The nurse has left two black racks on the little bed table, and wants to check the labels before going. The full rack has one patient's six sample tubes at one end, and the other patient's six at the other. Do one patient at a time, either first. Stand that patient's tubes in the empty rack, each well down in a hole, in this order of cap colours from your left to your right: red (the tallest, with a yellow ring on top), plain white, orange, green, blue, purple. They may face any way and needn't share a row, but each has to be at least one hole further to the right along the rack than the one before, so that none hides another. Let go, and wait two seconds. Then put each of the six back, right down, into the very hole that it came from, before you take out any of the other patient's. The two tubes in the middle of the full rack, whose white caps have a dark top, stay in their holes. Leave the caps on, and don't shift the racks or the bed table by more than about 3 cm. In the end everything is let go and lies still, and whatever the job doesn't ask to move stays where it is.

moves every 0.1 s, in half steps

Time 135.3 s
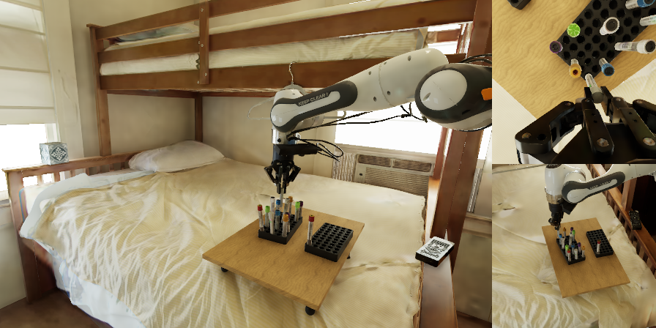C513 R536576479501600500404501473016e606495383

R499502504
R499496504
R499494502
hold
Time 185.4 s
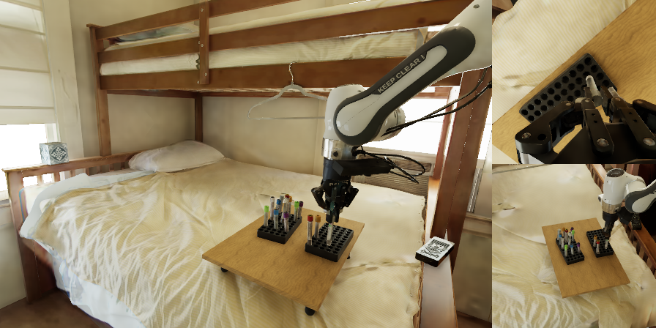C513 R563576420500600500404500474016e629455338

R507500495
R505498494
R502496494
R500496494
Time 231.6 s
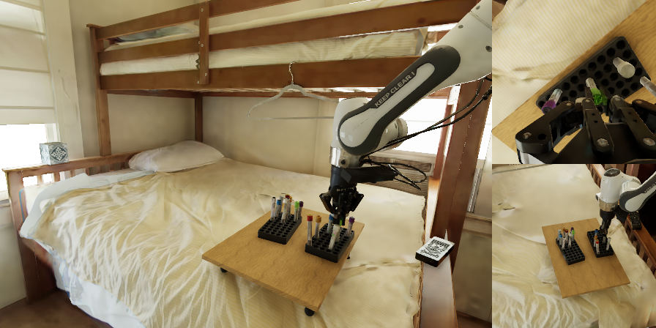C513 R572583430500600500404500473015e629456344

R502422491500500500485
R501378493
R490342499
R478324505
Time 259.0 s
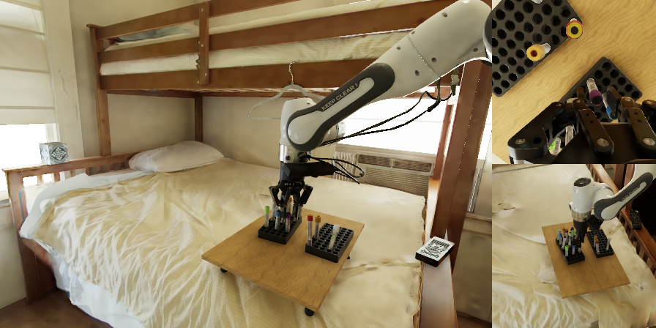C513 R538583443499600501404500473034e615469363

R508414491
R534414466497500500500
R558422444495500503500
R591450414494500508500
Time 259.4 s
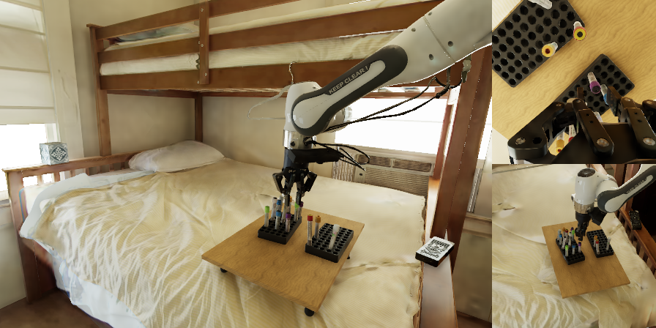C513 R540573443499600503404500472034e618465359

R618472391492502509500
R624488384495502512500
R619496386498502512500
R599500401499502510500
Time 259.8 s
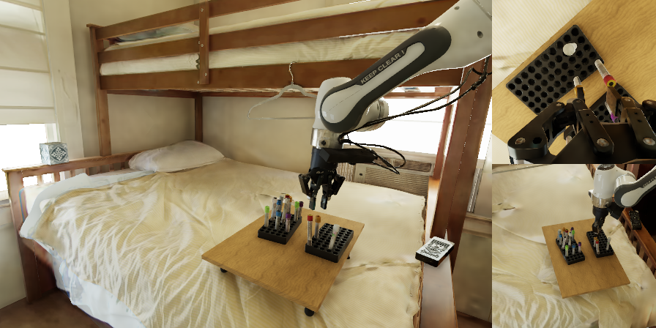C513 R555571430495600500404495472034e627457345

R582502415501502508500
R556504440501502508500
R538506458500502506500
R519502477
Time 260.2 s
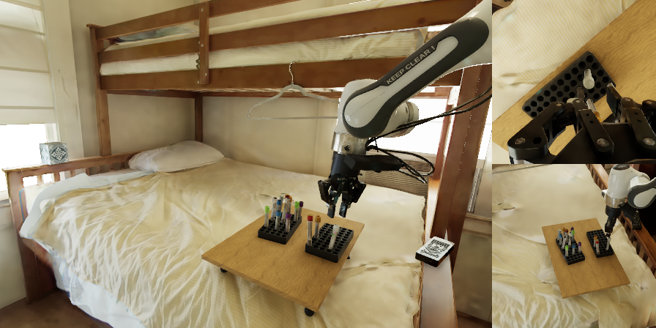C513 R566573420493600500404493472034e632453333

R507498488
R500494494
R498494496
R497492497
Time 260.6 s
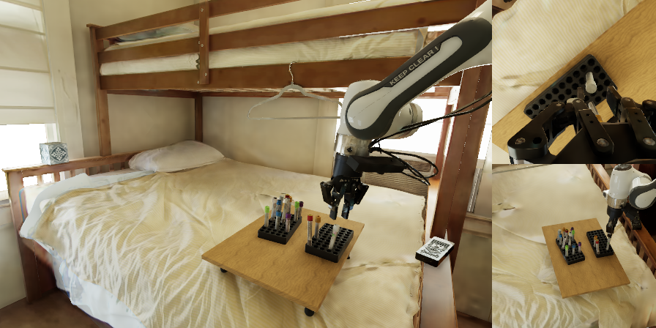C513 R567573419492600500404493473034e633453332

R497494497
R498494496
R498498496
R498500496
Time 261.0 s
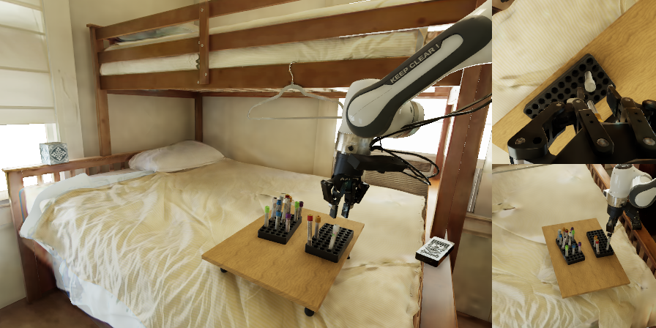C513 R567572419491600500404491473034e633453331

R498500496
hold
hold
hold
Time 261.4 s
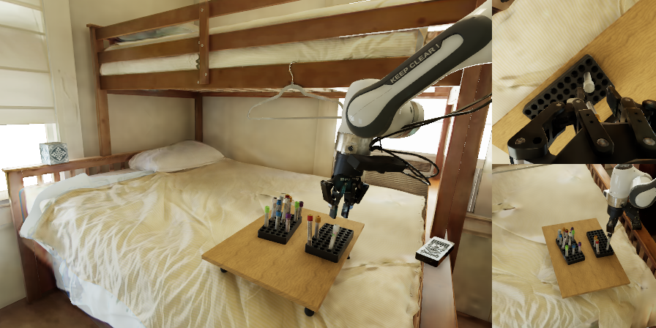C513 R566572419491600500404491473034e633453331

hold
R497514503
R495528506497500500500
R492548506
R488566508
R489566507
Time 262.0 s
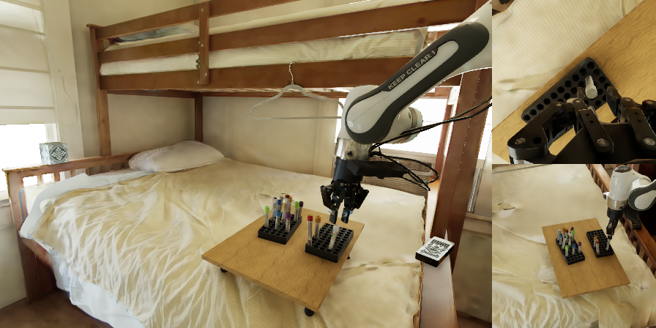C513 R567577418491600499404491473034e632453333

R490558505
R492538506
R492522509
R492512509
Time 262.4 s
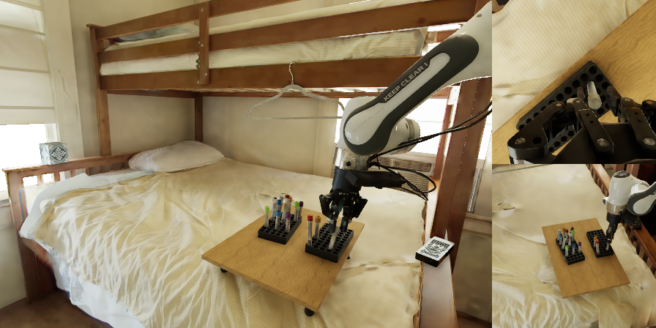C513 R566582418491600498404491473034e630454337

R492508509
R492508509
R492508509
R495508509
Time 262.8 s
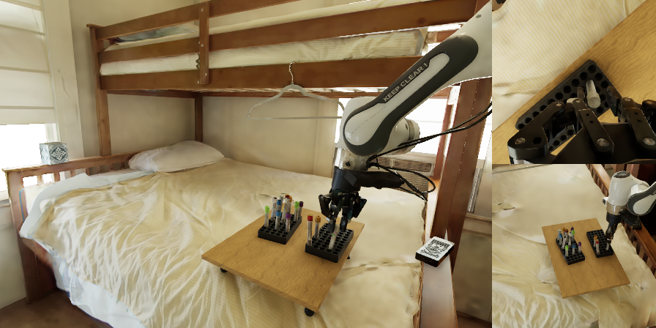C513 R566582418490600499404490473034e630454337

R496508507
R498504506
R499502504
R499498504
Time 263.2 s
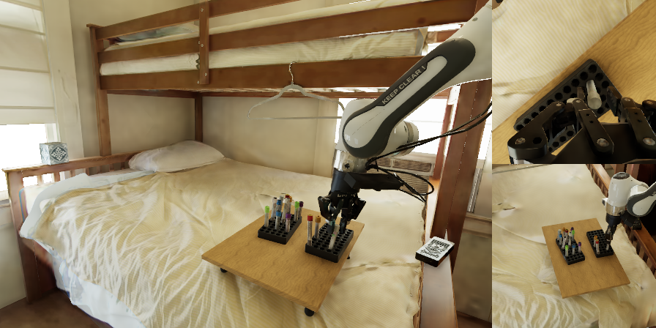C513 R566583419490600499404490473034e630454338

R497496503
R499498502
hold
hold
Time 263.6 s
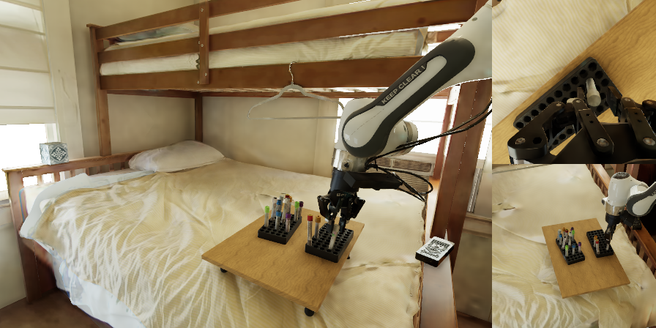C513 R565583419490600499404491472034e630454338

hold
R501500498500500500466
R501498498500500500466
R501498496500500500469
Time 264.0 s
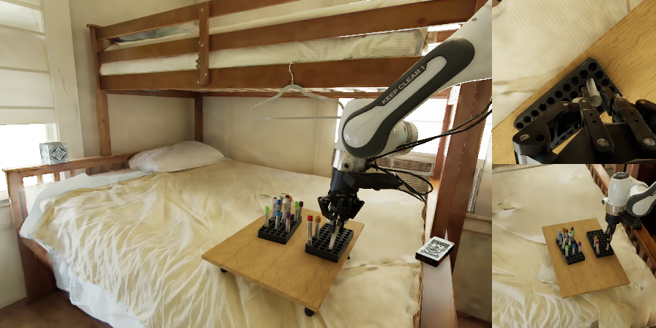C513 R565583419490600499404491473019e630455338

R502498494500500500478
R505482491500500500484
R507468488500500500484
R506422490500500500484
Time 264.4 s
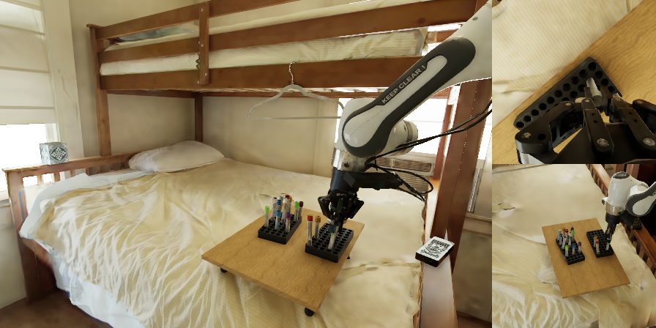C513 R565582419491600500404491472016e630454337

R505378491
R497336497
R490312502500502497490
R453336518500502494490
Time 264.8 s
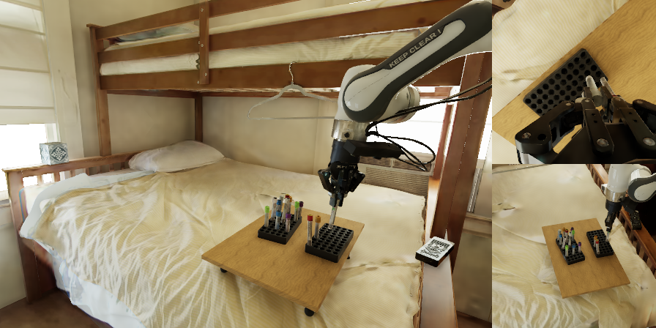C513 R564561421492600501404492473016e633453330

R418372533499500492490
R380438553498500490490
R351494568495500488490
R339548579492500488490
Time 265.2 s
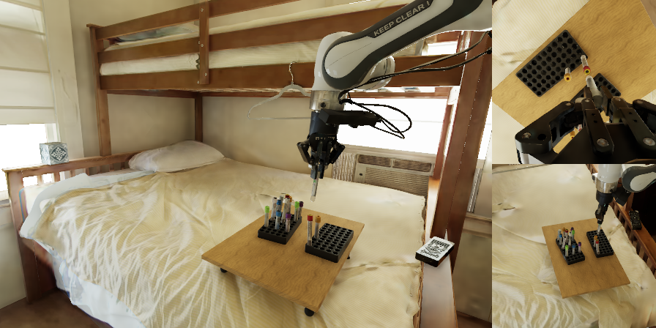C513 R549547427496600504404498473016e629455336

R335582584491500489490
R362610574491500495490
R387624562493500496490
R428616542493500499490
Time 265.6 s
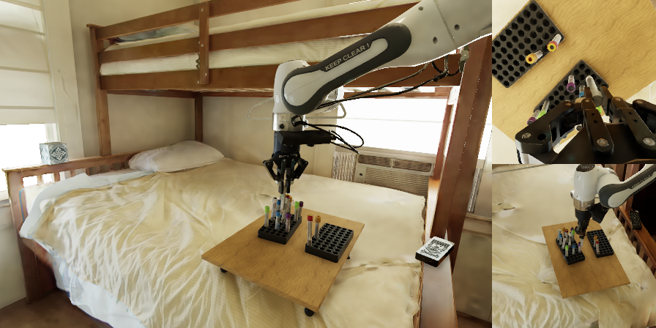C513 R530564436501600501404501473016e616465357

R453602528
R473570516
R484544510
R490518505
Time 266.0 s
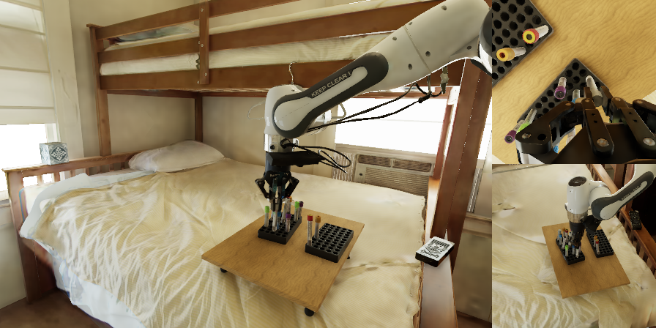C513 R526576438501600499404500473016e612471364

R492502504
R495496503
R495496503
R496498502
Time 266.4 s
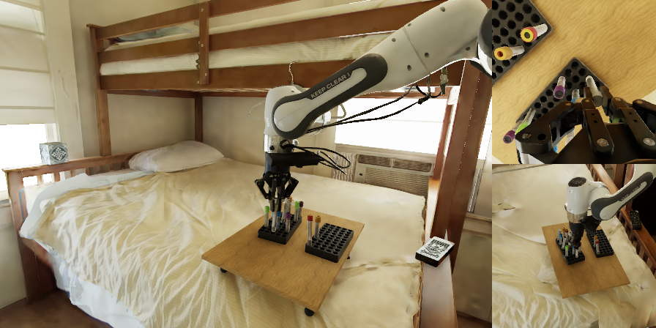C513 R526576439500600499404500473016e612471364

R496498502
R496498502
hold
hold
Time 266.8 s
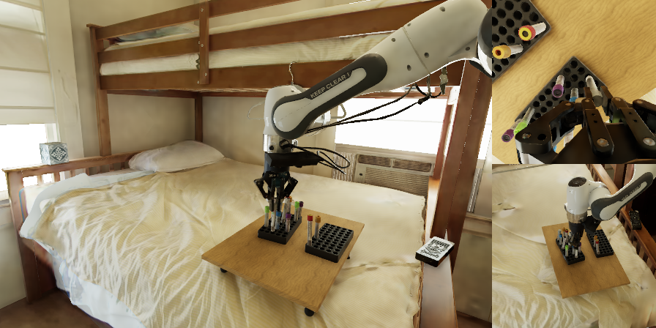C513 R526576439500600500404500473016e611471364

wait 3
R501502498
R500502500
R500508500
R500512500
R498518499
R498526499
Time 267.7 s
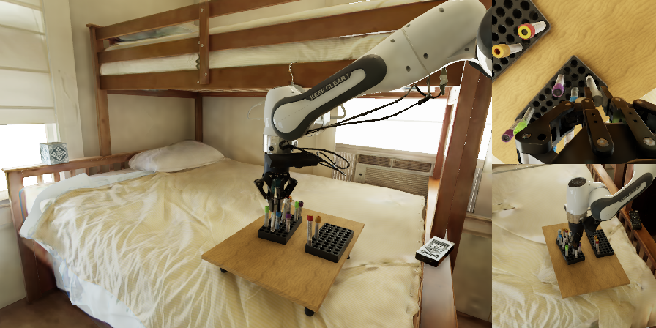C513 R525577439500600500404500473016e611472365

R500530497
R501534498
R503528497
R503522497
